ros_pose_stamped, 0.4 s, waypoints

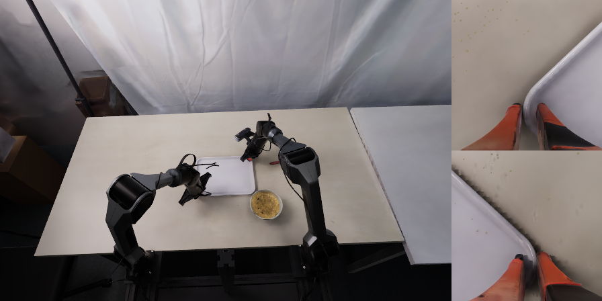R 438 -120 18, 3 21 -98, 70 -70 -13, 11. L 264 111 20, 12 -3 -99, 72 -69 11, 10. Camera -170 -14 966, 57 0 -82, -3 -100 -2
right_pose: {position: {x: 0.4377, y: -0.1200, z: 0.0178}, orientation: {x: -0.920, y: -0.376, z: -0.052, w: 0.094}}
right_gripper: {position: 0.0107}
left_pose: {position: {x: 0.2643, y: 0.1112, z: 0.0205}, orientation: {x: 0.917, y: 0.394, z: 0.050, w: 0.038}}
left_gripper: {position: 0.0098}

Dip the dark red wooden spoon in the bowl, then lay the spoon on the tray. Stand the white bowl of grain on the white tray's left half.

right_pose: {position: {x: 0.4389, y: -0.1238, z: 0.0502}, orientation: {x: -0.936, y: -0.335, z: -0.064, w: 0.088}}
right_gripper: {position: 0.0362}
left_pose: {position: {x: 0.2622, y: 0.1054, z: 0.0494}, orientation: {x: 0.915, y: 0.397, z: 0.049, w: 0.040}}
left_gripper: {position: 0.0362}
